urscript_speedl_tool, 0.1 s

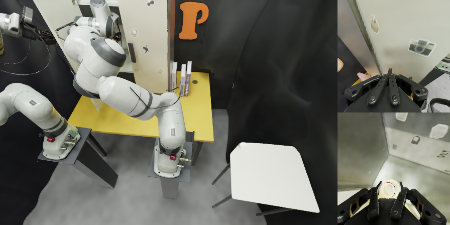R -382 597 1028, -13 86 48, 97 1 26, 58. L -580 476 840, 76 56 33, 40 0 -92, 0. Camera 1105, 0 80 60, 100 0 0

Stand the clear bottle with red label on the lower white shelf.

speedl(in_tool([-0.002, 0.009, 0.030, -0.01, -0.02, 0.02]), a=5) # right
rq_move(89) # right
speedl(in_tool([0.024, 0.021, 0.025, -0.14, 0.09, 0.06]), a=5) # left
rq_move(255) # left
